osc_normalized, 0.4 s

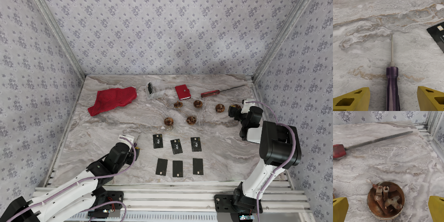R 473 -393 60, 91 -9 -41, -9 -100 0, 81. L 227 189 54, 72 -19 -67, -27 -96 -2, 48. Camera -82 12 868, 54 1 -84, 3 -100 1

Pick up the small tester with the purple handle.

[0.089, -0.017, -0.122, -0.005, -0.020, 0.000, -0.72, 0.000, 0.014, -0.112, -0.018, -0.031, 0.000, 0.01]
